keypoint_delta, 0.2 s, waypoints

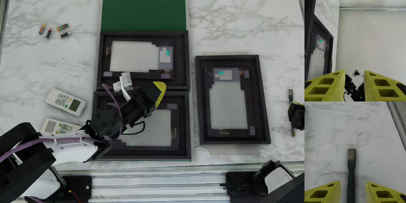R 439 804 238, 7 66 75, 100 -1 -9, 27. L 11 692 260, 76 3 65, 2 -100 1, 20. Camera 856, -2 95 30, 100 3 0

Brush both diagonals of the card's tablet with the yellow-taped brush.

R500520502494502498503503497 L500500500500496500500505500
